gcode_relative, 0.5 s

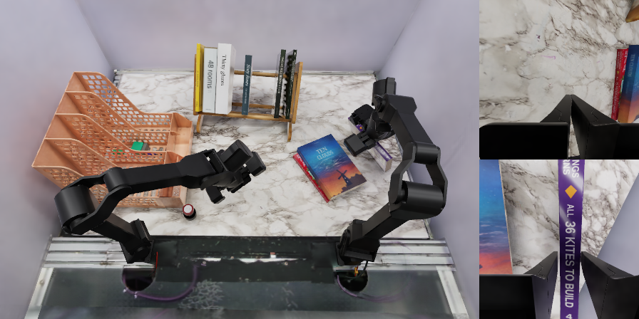R 331 -409 124, 22 -30 -93, 41 -83 37, 22. L 196 -1 93, 31 -45 -84, 36 -76 54, 0. Camera -169 17 853, 50 0 -87, 1 -100 1

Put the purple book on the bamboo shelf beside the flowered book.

T1 G91 G1 X11.7 Y-22.4 Z-3.0 A9.7 B4.9 C0.3 S36.5
T2 G91 G1 X0.2 Y-0.3 Z0.4
